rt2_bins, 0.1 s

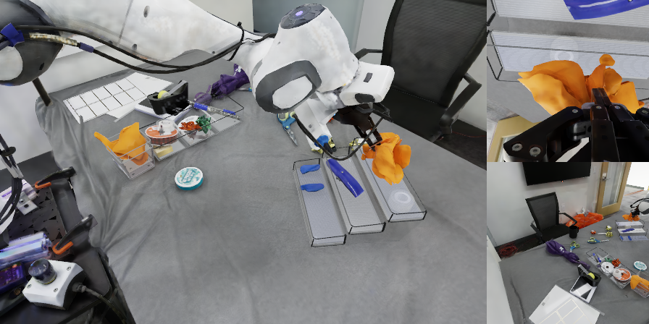R 787 -439 175, 47 -26 -84, 49 87 1, 1. Camera 265 -723 632, 39 62 -68, 81 -58 -6

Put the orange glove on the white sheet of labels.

0 128 128 128 128 128 128 255
